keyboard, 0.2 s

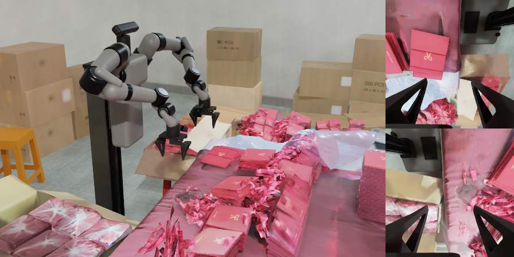R -80 696 1586, -2 100 -2, 93 1 -38, 89. L 57 686 1929, 1 100 -1, -93 1 36, 89. Camera 856, 0 34 94, 100 0 0

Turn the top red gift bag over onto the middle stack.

L> d3 f6 s5 k2 e3 l3 x7
